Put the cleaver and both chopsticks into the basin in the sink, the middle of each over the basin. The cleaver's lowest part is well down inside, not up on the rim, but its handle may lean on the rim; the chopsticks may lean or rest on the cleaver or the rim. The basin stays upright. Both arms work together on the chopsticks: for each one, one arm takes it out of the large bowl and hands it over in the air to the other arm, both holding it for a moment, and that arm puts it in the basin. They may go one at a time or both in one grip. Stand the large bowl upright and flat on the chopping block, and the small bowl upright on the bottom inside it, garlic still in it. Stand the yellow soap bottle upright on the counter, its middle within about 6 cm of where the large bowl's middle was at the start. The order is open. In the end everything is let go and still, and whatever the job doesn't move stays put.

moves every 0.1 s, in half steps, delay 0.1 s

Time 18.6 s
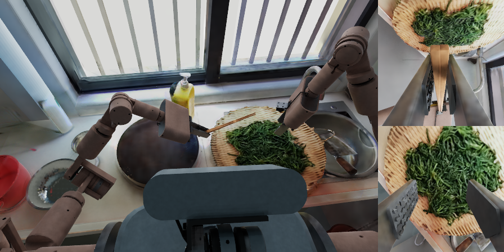C552 R579657374485598509539497592054e637623346 L516664372583556505495499600012e407660330

R385456495498468495500e398438530
R385456495498468495500e396434520
R386456495498470495500
R389458494498470495500
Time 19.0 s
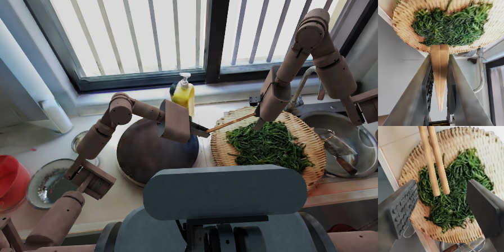C552 R555648373487599504517498599054e616611352 L516664372583556505495499600012e407660330

R393460492497472496500
R412482493497478496500
R429506494499482497500
R455542496498490499500
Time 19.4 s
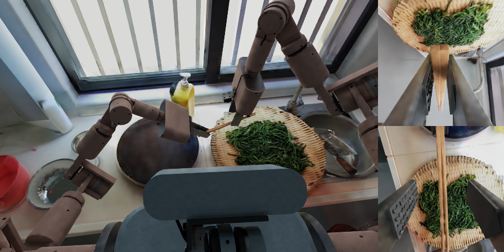C552 R536643372489599500498499600054e597603352 L516664372583556505495499600012e407660330

R477570497
R489562499
R495542497
R498520499
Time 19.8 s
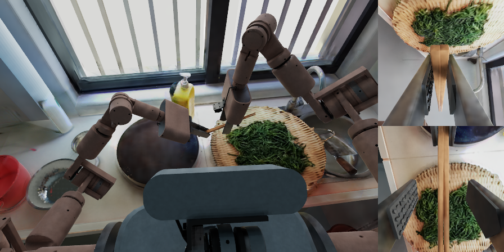C552 R530654372490599499495500600054e593609352 L516664372583556505495499600012e407660330

R500506500
hold
hold
R500500500500500500460
